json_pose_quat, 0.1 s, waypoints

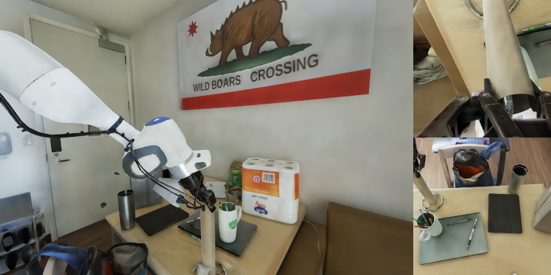R 642 -260 268, 48 -9 -87, 19 98 0, 43. Camera 230 -623 568, 74 66 -11, 66 -75 -2
{"arm": {"position": [0.642, -0.260, 0.268], "rotation": [0.252, 0.095, 0.963, -0.023], "gripper": 0.043}}

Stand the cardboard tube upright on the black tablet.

{"arm": {"position": [0.636, -0.262, 0.346], "rotation": [0.245, 0.095, 0.965, -0.020], "gripper": 0.004}}
